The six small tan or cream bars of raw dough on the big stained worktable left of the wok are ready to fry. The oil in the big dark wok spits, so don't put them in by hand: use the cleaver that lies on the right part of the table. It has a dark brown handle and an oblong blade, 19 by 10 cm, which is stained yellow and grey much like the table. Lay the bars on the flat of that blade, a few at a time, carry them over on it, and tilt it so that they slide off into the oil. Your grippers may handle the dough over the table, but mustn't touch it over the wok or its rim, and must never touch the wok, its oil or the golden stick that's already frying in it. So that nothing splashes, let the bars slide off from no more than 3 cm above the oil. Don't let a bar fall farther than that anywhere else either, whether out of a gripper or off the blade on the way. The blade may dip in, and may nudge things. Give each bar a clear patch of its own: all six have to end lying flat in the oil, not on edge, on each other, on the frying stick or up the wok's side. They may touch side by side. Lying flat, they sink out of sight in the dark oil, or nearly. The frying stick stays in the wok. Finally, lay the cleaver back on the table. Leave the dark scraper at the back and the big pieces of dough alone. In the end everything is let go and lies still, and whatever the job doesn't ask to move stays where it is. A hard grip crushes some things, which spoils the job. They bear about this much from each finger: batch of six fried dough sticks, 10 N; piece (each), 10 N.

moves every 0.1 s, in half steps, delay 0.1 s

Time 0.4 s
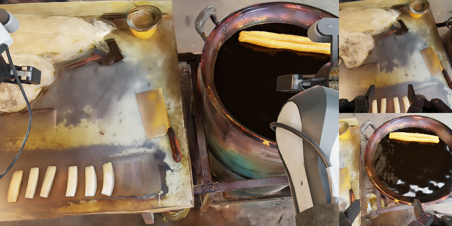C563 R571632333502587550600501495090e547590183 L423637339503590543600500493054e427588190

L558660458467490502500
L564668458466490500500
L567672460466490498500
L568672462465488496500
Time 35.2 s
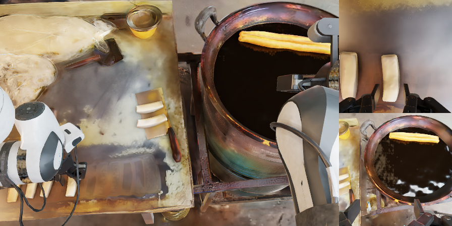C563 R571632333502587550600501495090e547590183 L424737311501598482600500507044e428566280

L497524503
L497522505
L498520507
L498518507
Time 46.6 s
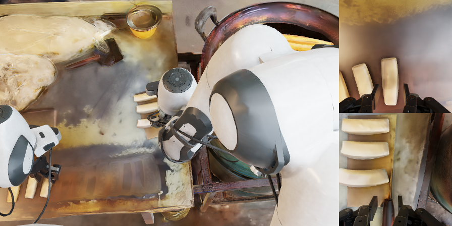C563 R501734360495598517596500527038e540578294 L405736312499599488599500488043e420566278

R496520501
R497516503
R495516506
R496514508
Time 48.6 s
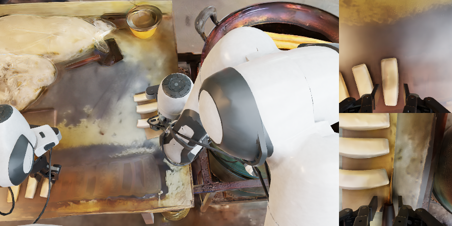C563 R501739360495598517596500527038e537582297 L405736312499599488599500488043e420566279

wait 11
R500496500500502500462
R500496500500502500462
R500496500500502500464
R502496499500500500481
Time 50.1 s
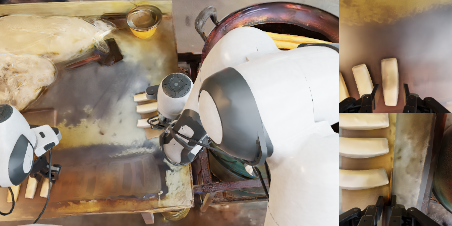C563 R501739360495598517596500527018e537582297 L405736312499599488599500488043e420566279

R500498500500500500484
R500498500500500500484
R500498500500500500484
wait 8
R500492500
R500488500
R500478500
R498466501
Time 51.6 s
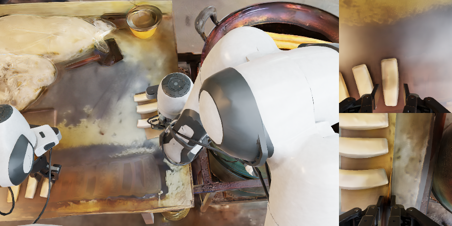C563 R501739360496599516596500527017e538581297 L405736312499599488599500488043e420566279

R496464501
R497464503
R501472502
R501480497
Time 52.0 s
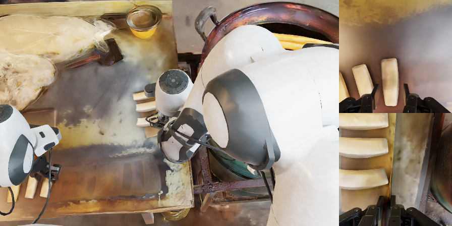C563 R501736360497599516596499527017e538580295 L405736312499599488599500488043e420566279

R501486496
R500488494
R500488494
R500488494
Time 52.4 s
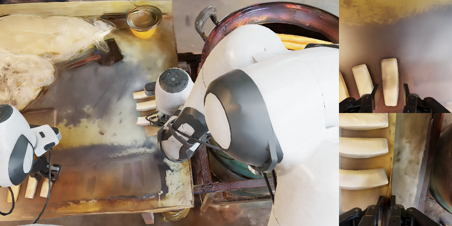C563 R501735361497599516596499527017e539579295 L405736312499599488599500488043e420566279

R501488496
R501490497
R500494500
R496498501
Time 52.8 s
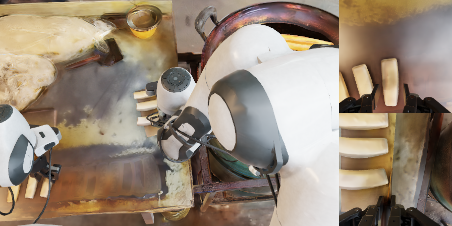C563 R501734360496599516596500526017e540578294 L405736312499599488599500488043e420566279

R494502502
R494504502
R497504503
R497504503
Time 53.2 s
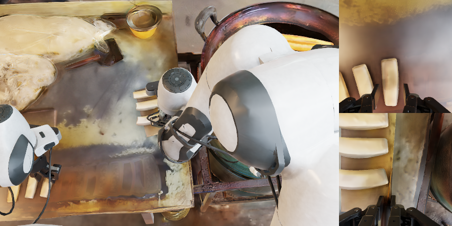C563 R501733360495598517596500527017e540578293 L405736312499599488599500488043e420566279

R499504503
R498490501
R498478501
R506438500500504500490
R519400500502508499490
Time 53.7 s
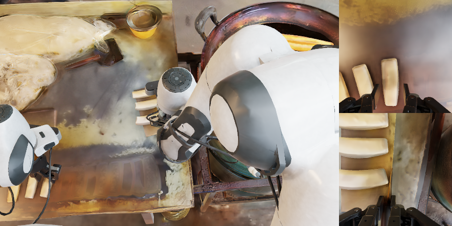C563 R500732360494598517596501527017e541577292 L405736312499599488599500488043e420566279

R550360492501516497490
R575332486503524495490
R608326476502536493490
R627330470502546493490
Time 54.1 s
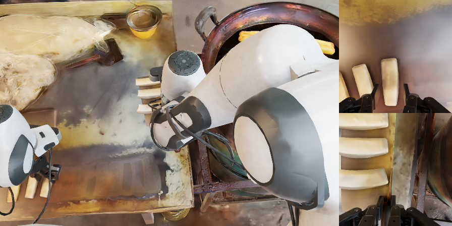C563 R504716361493598517598504518017e545570280 L405736312499599488599500488043e420566279

R637366469502552493490
R636398473503556495490
R632440481501560496490
R627470491499564498490
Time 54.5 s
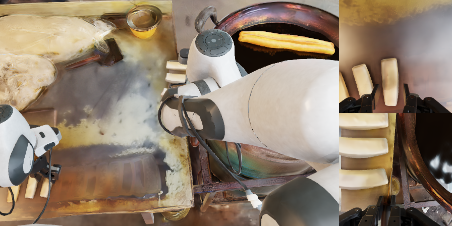C563 R523696358500598518600501493017e547562256 L405736312499599488599500488043e420566279

R622486501500566500490
R619492510500566500490
R617490517499566498490
R619486523501564496490
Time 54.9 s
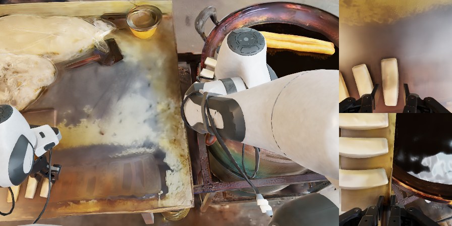C563 R542695357505598517593502462017e548561251 L405736312499599488599500488043e420566279

R619486531501564496490
R620486540498564494490
R619486552498564494490
R621488562499562496490
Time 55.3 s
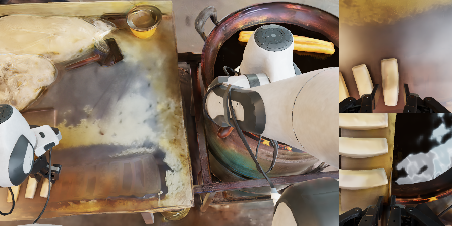C563 R558695357510598515576502435017e550561252 L405736312499599488599500488043e420566279

R620496573497562497490
R624502578497562497490
R628508585495564497490
R632510590495564497490
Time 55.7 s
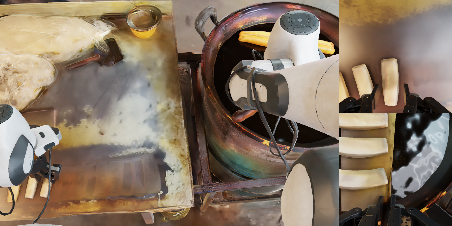C563 R574692363514598512553503415017e553562258 L405736312499599488599500488043e420566279

R636518597492564496490
R641528600490564495490
R635548600485560492490
R629568595481554492490
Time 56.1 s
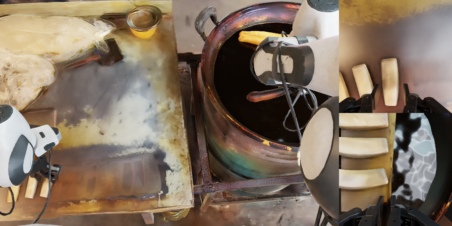C563 R591693372515599505525501403017e561565270 L405736312499599488599500488043e420566279

R609586585476544491490
R593598575474534491490
R569596560474524490490
R553590546475514489490
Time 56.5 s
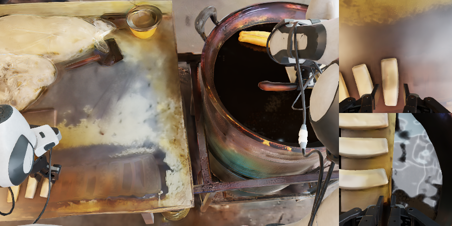C563 R603703380514599493505492400017e569574286 L405736312499599488599500488043e420566279

R540568533479508488490
R533546523483506486490
R533524517487506485490
R533510512491504484490
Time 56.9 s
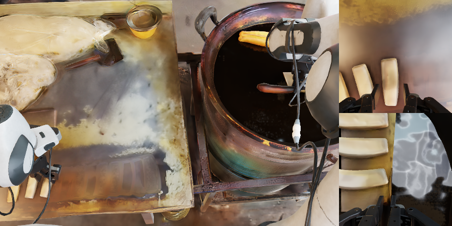C563 R605714384512598485502485401017e573582296 L405736312499599488599500488043e420566279

R535504510493504485490
R533504506493504485490
R533506504493504485490
R531506505491504486490
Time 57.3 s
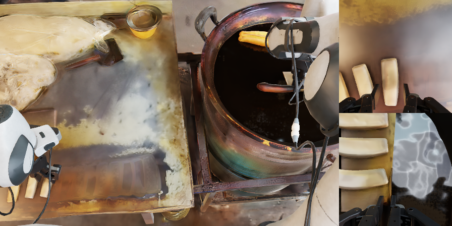C563 R605714385513598484502484401017e573583298 L405736312499599488599500488043e420566279

R525506507494504487490
R518508509495502491490
R511508507
R505506503
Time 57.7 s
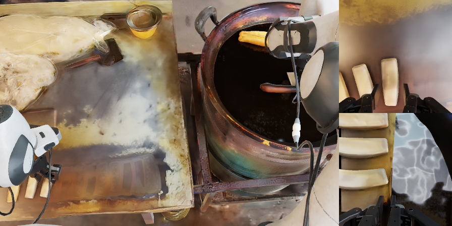C563 R608714385518597481499481402017e573584299 L405736312499599488599500488043e420566279

hold
R501496497
R499494496
R499494496
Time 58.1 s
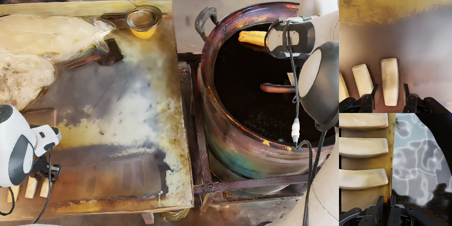C563 R609715386519596481499481402017e573586301 L405736312499599488599500488043e420566279

R499494496
R499496496
R499496496
R499496496
R499496496
R499496496
R499496496
R499496496
R499496496
R497496497
R496498495
R496500495
R496502495
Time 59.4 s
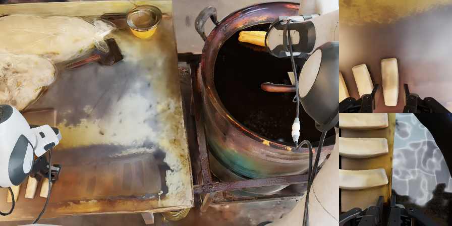C563 R609714386519596481499481402017e573585300 L405736312499599488599500488043e420566279

R496502495
R497502497
hold
hold
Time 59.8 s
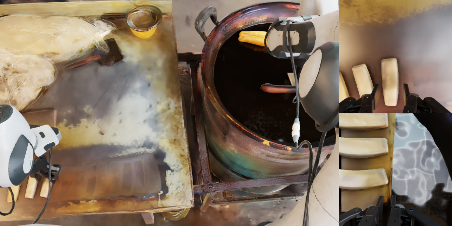C563 R609714385519596480499480402017e573585300 L405736312499599488599500488043e420566279

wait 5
R501502504
R501504502499500503490
R501508502495500504490
R501512504491502505490
R499516504485502507490
R501520510482502508490
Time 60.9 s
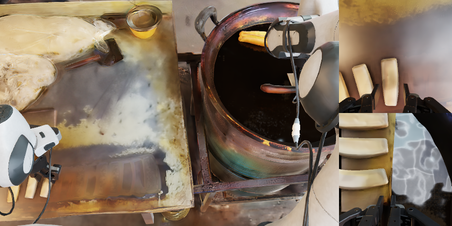C563 R609714384518596479499479402017e573585300 L405736312499599488599500488043e420566279

R500520519478502509490
R498520528475502508490
R498516532473502508490
R494512535473502507490
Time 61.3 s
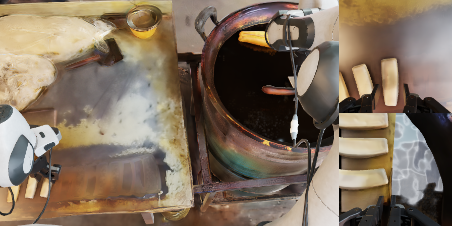C563 R610714383518594470499469405017e574589303 L405736312499599488599500488043e420566279

R493510536473502507490
R490508535473502507490
R491510532477502507490
R493512530481502506490
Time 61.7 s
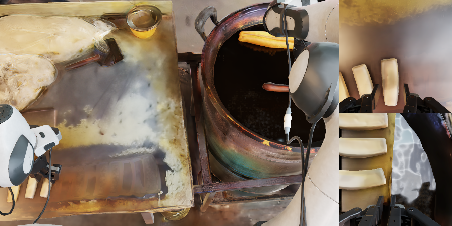C563 R610712385517589459499458409017e574596309 L405736312499599488599500488043e420566279

R492516519487502506490
R492516509491502505490
R491516490494502506490
R492514473494502506490
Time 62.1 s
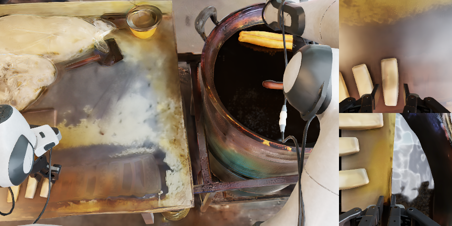C563 R610712387517588455499454411017e574600312 L405736312499599488599500488043e420566279

R491514451494502506490
R490512430494502506490
R488508416495502506490
R488502409
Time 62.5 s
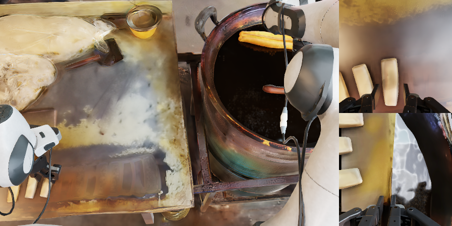C563 R610714382517586453499452412017e574599311 L405736312499599488599500488043e420566279

R487498406
R489496405
R487494414
R488494424
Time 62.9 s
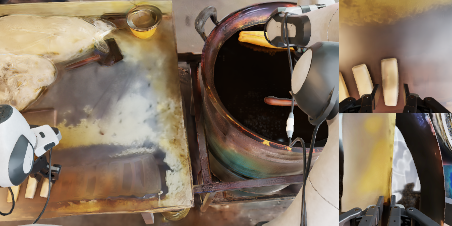C563 R610714371516586452499451413017e573591305 L405736312499599488599500488043e420566279

R491476444
R492460461
R493430479503502503490
R493406490506502505490
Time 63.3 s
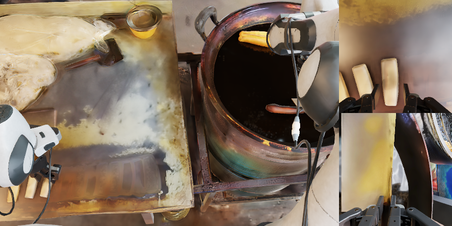C563 R609710363516586452499452412017e572584299 L405736312499599488599500488043e420566279

R492404501514502504490
R490410507525502505490
R488448521542502508490
R489484533557502507490
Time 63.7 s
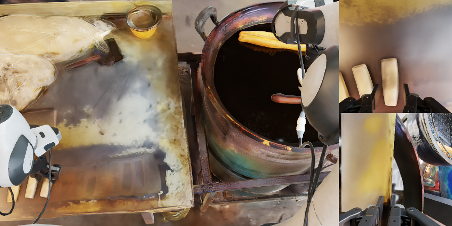C563 R610697366518590460499460408017e570577292 L405736312499599488599500488043e420566279

R490518535561502508490
R491536532559502506490
R490534522544502507490
R491526518532502507490
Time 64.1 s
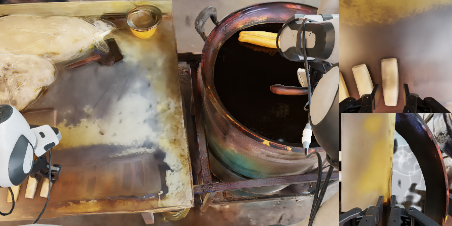C563 R610698373517598490500490401017e568571282 L405736312499599488599500488043e420566279

R493512511516504505490
R497502509510504505490
R499494509506504505490
R500492506504504505490
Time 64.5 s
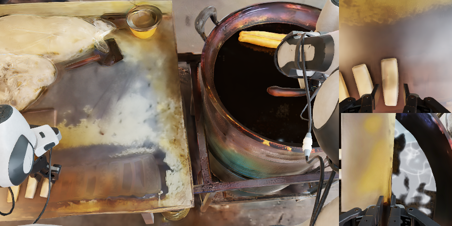C563 R609701374517599499501498400017e568570280 L405736312499599488599500488043e420566279

R499494504504504505490
R499494504504504505490
R501496504
hold
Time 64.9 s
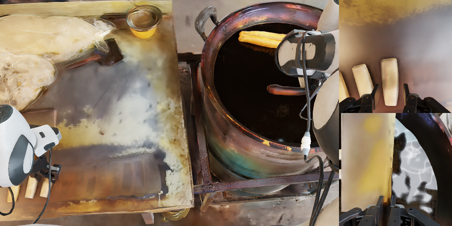C563 R609700374516599500499500400017e568570280 L405736312499599488599500488043e420566279

hold
hold
hold
hold
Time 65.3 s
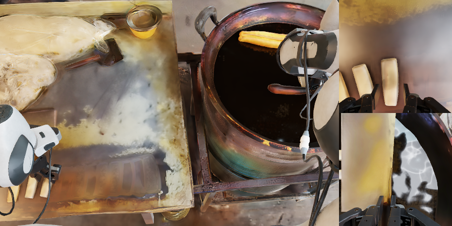C563 R609700375515599500499500400017e568570280 L405736312499599488599500488043e420566279

R485488500500494500490
R472474498500488500490
R437464493500470500490
R403456485499456498490
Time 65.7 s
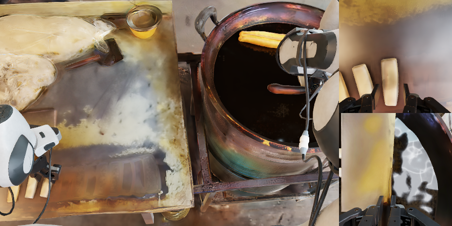C563 R608699375515599501503501400017e567569278 L405736312499599488599500488043e420566279

R366464475499440498490
R345476469499432498490
R338486466499426498490
R338494466499424498490
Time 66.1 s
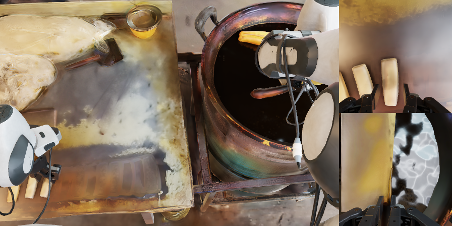C563 R589694374514599505533500405017e561566272 L405736312499599488599500488043e420566279

R343496468501424497490
R346496471502424499490
R347494473502424499490
R347492475502422499490
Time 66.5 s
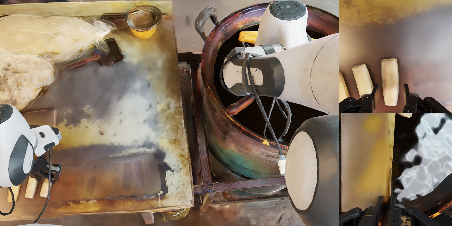C563 R565695369511599510567500426017e555563265 L405736312499599488599500488043e420566279

R346490478503422497490
R344490478503422497490
R344504478504424499490
R342516479502424499490
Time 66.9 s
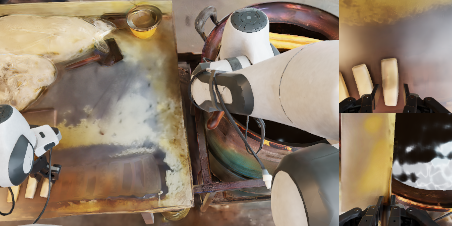C563 R541695366506599514591500459017e550562261 L405736312499599488599500488043e420566279

R342546479502422499490
R341572481502422499490
R349610487501428502490
R357640493498432501490
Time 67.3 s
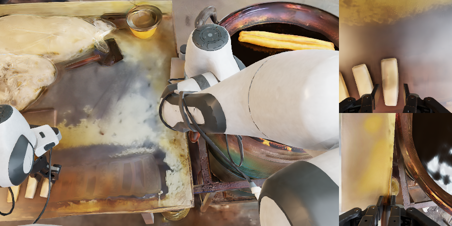C563 R518699361501598518600500498017e547563262 L405736312499599488599500488043e420566279

R389660502498448501490
R414668508497464503490
R445654520497482503490
R466638525497494503490
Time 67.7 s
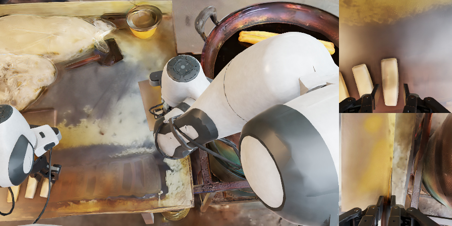C563 R504718357496598518597500525017e545569279 L405736312499599488599500488043e420566279

R475606527
R479580526
R479554521
R480538517
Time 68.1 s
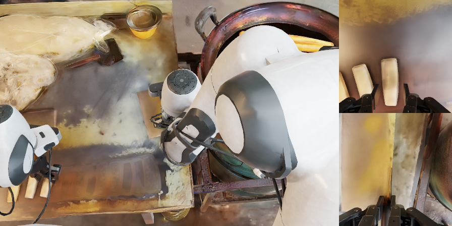C563 R503733358494599516596501527017e542577292 L405736312499599488599500488043e420566279

R481528514
R483526512
R485526511
R484526509
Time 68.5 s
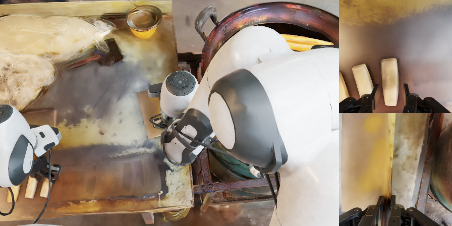C563 R502735359495598517596501527017e540578294 L405736312499599488599500488043e420566279

R484526509
R484526509
R484524509
R484524509
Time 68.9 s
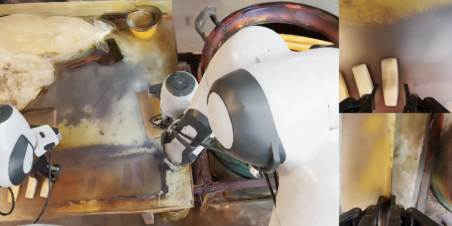C563 R502735359495598517596501527017e540579295 L405736312499599488599500488043e420566279

R486522509
R489516506
R495510504
hold
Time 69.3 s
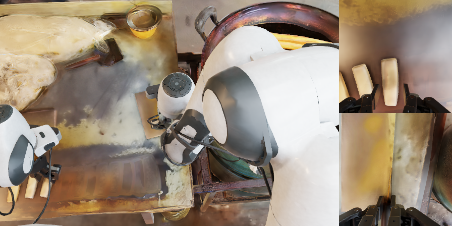C563 R500738360495598517596501527017e539581297 L405736312499599488599500488043e420566279

R504496499
R505494496
R503494495
R503494495
R503494495
R503494495
R503494495
R503494495
R503494495
R503494495
R503494495
R503494495
R503494495
R503494497
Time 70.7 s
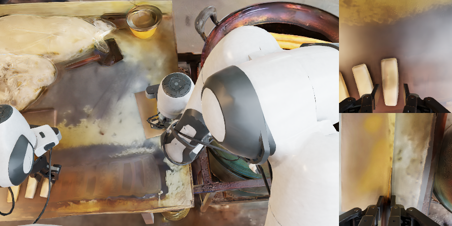C563 R500739360494598517596501526017e538582298 L405736312499599488599500488043e420566279

R503496497
hold
hold
hold
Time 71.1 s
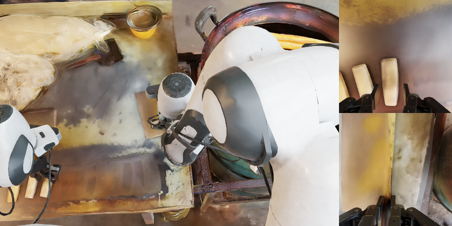C563 R501738360494598517596501526017e539581297 L405736312499599488599500488043e420566279

hold
hold
R499500503500500500521
R499500503500500500521
R499500503500500500521
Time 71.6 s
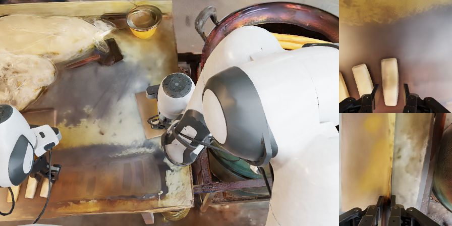C563 R501738360495598517596501526022e539581297 L405736312499599488599500488043e420566279

R500502500500500500511
R499508498
R501510496
R501510496
